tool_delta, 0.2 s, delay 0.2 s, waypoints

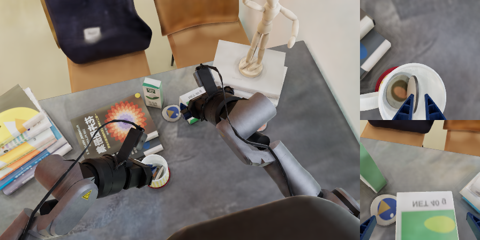R 54 783 401, -32 74 59, 88 0 48, 100. L -79 787 185, 50 80 33, 83 -34 -43, 11. Camera 902, 0 92 39, 100 0 0

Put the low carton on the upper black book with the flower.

R494500510499499500501 L490457422501500500499
